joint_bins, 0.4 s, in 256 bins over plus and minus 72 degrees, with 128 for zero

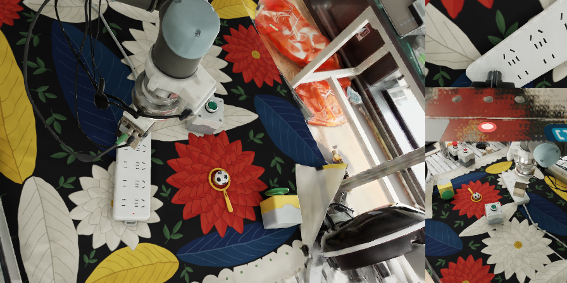R joints -24 -79 104 -117 -89 -55, 528 -111 42, 0 0 -100, 54 -84 0, 0. Camera 799 -376 760, -24 50 -83, 39 83 39

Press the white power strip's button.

128 127 126 130 128 128 0
